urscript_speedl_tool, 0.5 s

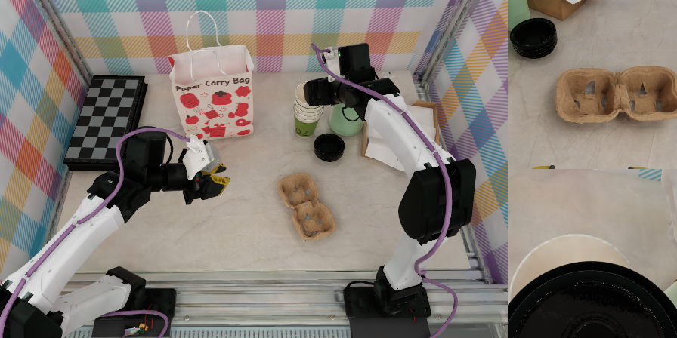R 173 709 659, -22 67 71, 96 2 28, 72. L -78 695 396, 84 45 29, 33 0 -95, 29. Camera 949, -1 86 51, 100 1 0

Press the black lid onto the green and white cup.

speedl(in_tool([-0.002, -0.001, 0.002, 0.01, 0.01, -0.01]), a=5) # right
rq_move(70) # right
speedl(in_tool([0.000, 0.001, 0.000, 0.00, 0.00, 0.00]), a=5) # left
rq_move(174) # left
